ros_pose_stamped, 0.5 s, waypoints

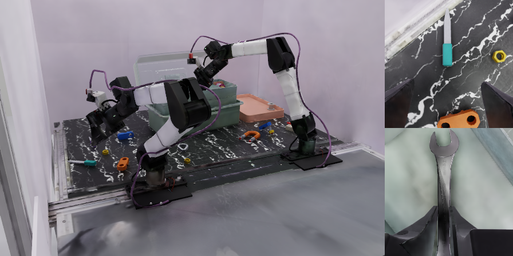R 458 -40 169, 37 63 -68, 86 -52 -1, 15. L 206 445 118, 52 63 -57, 77 -64 -1, 81. Camera -919 553 583, 86 -35 -37, -38 -93 0
right_pose: {position: {x: 0.4576, y: -0.0395, z: 0.1692}, orientation: {x: -0.799, y: -0.448, z: -0.347, w: 0.201}}
right_gripper: {position: 0.0148}
left_pose: {position: {x: 0.2055, y: 0.4454, z: 0.1180}, orientation: {x: -0.804, y: -0.375, z: -0.416, w: 0.201}}
left_gripper: {position: 0.0812}

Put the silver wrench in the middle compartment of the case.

right_pose: {position: {x: 0.4617, y: -0.0389, z: 0.1753}, orientation: {x: -0.795, y: -0.449, z: -0.357, w: 0.200}}
right_gripper: {position: 0.0000}
left_pose: {position: {x: 0.2054, y: 0.4453, z: 0.1179}, orientation: {x: -0.804, y: -0.375, z: -0.416, w: 0.201}}
left_gripper: {position: 0.0806}
